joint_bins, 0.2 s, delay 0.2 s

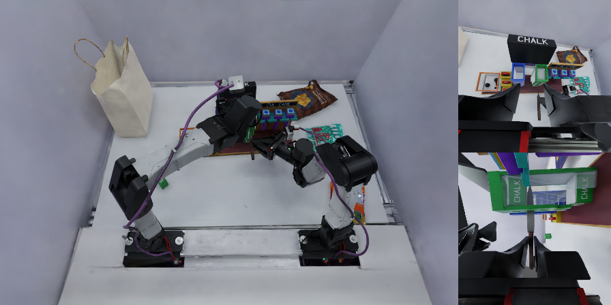R joints 20 109 27 81 -30 90, 336 -55 140, 64 77 -4, -4 -1 -100, 12. L joints -52 96 88 -25 -44 -37, 367 6 281, 91 -4 -40, 4 -98 19, 52. Camera -171 40 954, 49 0 -87, -1 -100 0

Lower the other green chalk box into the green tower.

128 128 128 128 128 128 0 140 118 123 109 144 121 167
